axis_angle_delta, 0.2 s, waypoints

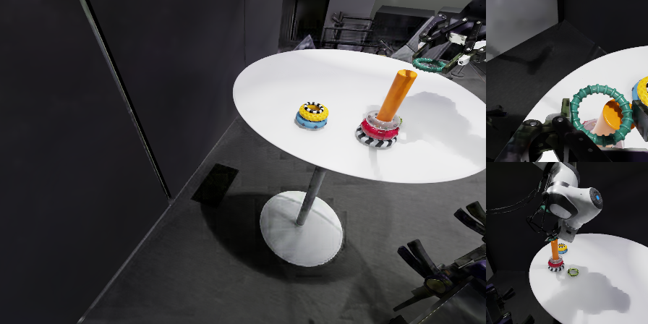R 520 -18 222, -1 77 -63, 100 0 -1, 64. Camera 272 544 403, 63 -30 -72, -43 -90 0

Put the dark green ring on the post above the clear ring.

position: 2.0 0.4 -0.7; rotation: -0.83 -0.23 -0.51 0.8; gripper: 2.3
